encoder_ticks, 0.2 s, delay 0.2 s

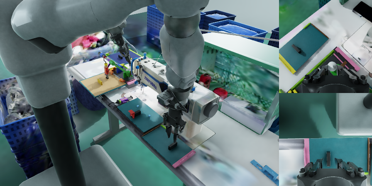R joints 68 34 -146 109 -41 29 -25, 338 -374 72, 0 -1 -100, -1 100 -1, 33. L joints -50 -51 117 -93 -101 25 4, 529 189 130, 28 -28 -92, -69 -72 1, 22. Camera -124 -763 711, 50 65 -58, 80 -61 0
2818,2436,387,3286,1585,2384,1769,33,1481,1468,3377,991,897,2334,2094,22

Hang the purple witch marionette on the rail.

2818,2436,387,3286,1585,2384,1769,32,1486,1427,3421,1065,905,2332,2167,14
